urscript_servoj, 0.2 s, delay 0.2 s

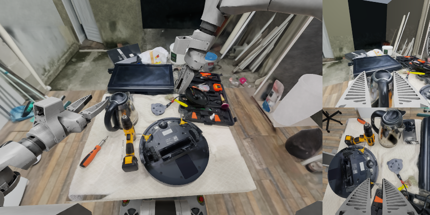R joints 52 -38 -103 -87 36 -35 78, 509 -70 253, -17 29 -94, 98 18 -13, 31. L joints 100 6 -36 -152 -23 29 -32, 426 281 261, 92 -30 -26, -31 -95 0, 72. Base. Head 0 49. Camera 47 25 650, 66 -1 -76, -1 -100 1
servoj([0.9013, -0.6675, -1.7912, -1.5142, 0.6277, -0.6071, 1.3554]) # right
rq_move(189) # right
servoj([1.7520, 0.1054, -0.6242, -2.6487, -0.4093, 0.5102, -0.5612]) # left
rq_move(103) # left
set_base([0.000, 0.000, 0.0000])
set_head([0.0000, 0.8619])

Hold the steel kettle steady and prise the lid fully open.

rq_move(102) # left
set_base([0.010, -0.002, 0.0000])
set_head([0.0000, 0.8591])
